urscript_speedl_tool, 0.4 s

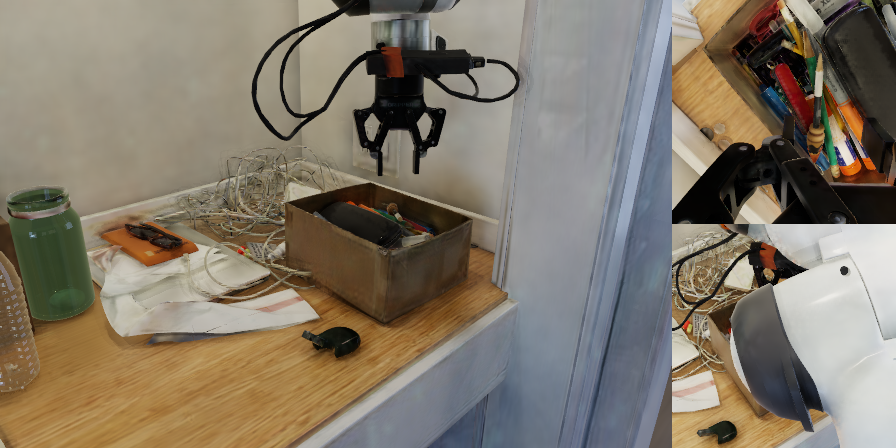R 96 258 835, 0 99 -13, -100 0 -6, 54. Camera 424, 0 39 92, 100 0 0

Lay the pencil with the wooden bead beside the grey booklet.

speedl(in_tool([-0.001, 0.000, 0.001, 0.00, 0.00, 0.00]), a=5)
rq_move(102)
